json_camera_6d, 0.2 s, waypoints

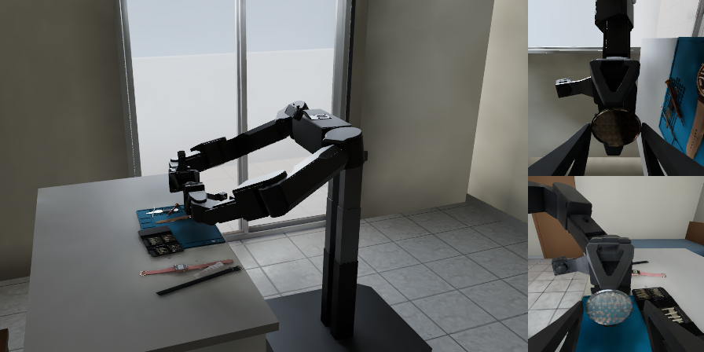R -263 40 1836, 31 31 -90, -95 11 -29, 62. L -252 49 1819, -32 -33 89, 0 94 34, 48. Base. Camera 805, 0 -94 -34
{"right": {"position": [-0.263, 0.040, 1.836], "rotation": [-0.008, -0.944, -0.331, -0.950, 0.111, -0.292], "gripper": 0.062}, "left": {"position": [-0.252, 0.049, 1.819], "rotation": [0.948, -0.112, 0.297, 0.003, 0.939, 0.344], "gripper": 0.048}, "base": [0.000, 0.000, 0.000]}

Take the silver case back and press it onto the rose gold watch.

{"right": {"position": [-0.263, 0.041, 1.836], "rotation": [-0.008, -0.943, -0.332, -0.950, 0.111, -0.290], "gripper": 0.062}, "left": {"position": [-0.252, 0.050, 1.820], "rotation": [0.949, -0.111, 0.295, 0.003, 0.939, 0.344], "gripper": 0.043}, "base": [0.000, 0.000, 0.000]}
